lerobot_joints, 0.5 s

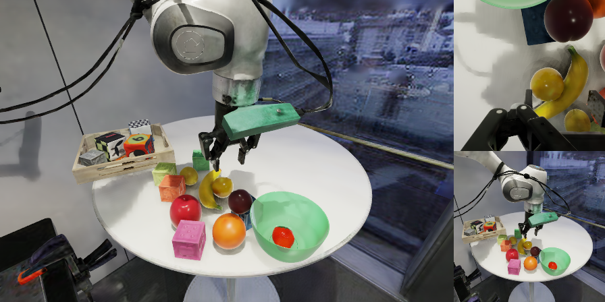R joints -1 12 -14 -124 20 135 -100, 552 -113 129, 6 17 -98, -95 31 -1, 63. Camera 253 -419 400, 60 63 -48, 72 -69 -1
{"j1.pos": -1.2, "j2.pos": 11.6, "j3.pos": -13.8, "j4.pos": -123.8, "j5.pos": 20.1, "j6.pos": 134.8, "j7.pos": -100.1, "grip.pos": 72}

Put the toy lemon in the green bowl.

{"j1.pos": 4.9, "j2.pos": 9.8, "j3.pos": -10.8, "j4.pos": -128.1, "j5.pos": 11.5, "j6.pos": 138.9, "j7.pos": -93.2, "grip.pos": 79}
